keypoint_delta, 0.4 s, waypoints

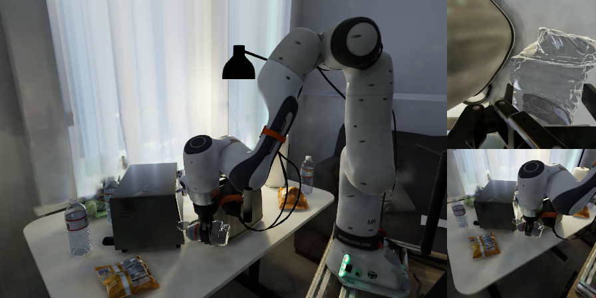R -47 471 733, 3 93 36, -6 36 -93, 74. Camera 567, 0 26 97, 100 0 0

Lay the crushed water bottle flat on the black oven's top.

R491340501498515461503486537
